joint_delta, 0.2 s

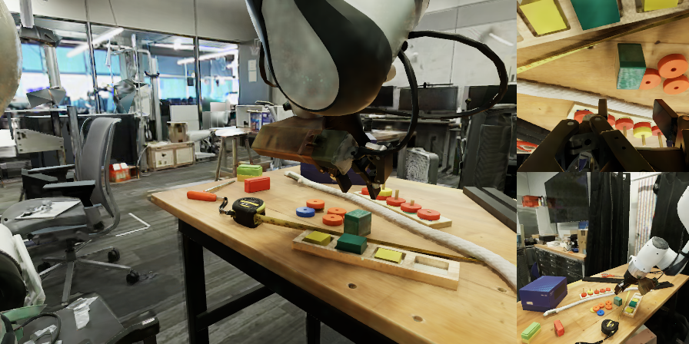R joints 22 -1 -37 -144 -108 189 95, 508 -13 82, 56 -1 -83, 0 100 -1, 45. Camera 58 -288 220, 64 74 -21, 75 -66 -1

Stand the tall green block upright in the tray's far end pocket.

R508499496502485501518499
